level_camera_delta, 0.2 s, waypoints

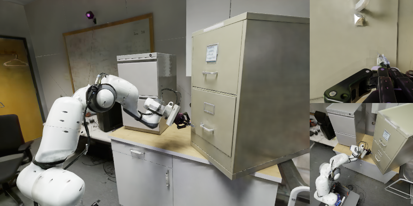R 242 402 934, 87 48 -3, -48 86 -17, 1. Camera 586, -1 24 97, 100 5 0

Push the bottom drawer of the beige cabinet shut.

R521499508501500499499
